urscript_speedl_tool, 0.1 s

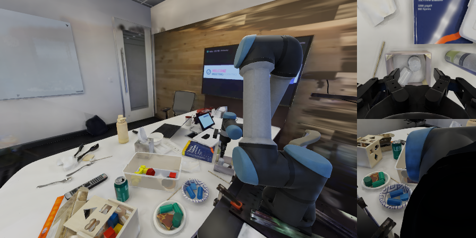R 328 536 797, 1 100 9, 38 -9 92, 76. Camera 645, 1 34 94, 100 -3 0

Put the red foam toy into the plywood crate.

speedl(in_tool([0.151, -0.007, -0.001, 0.04, -0.01, -0.60]), a=5)
rq_move(26)
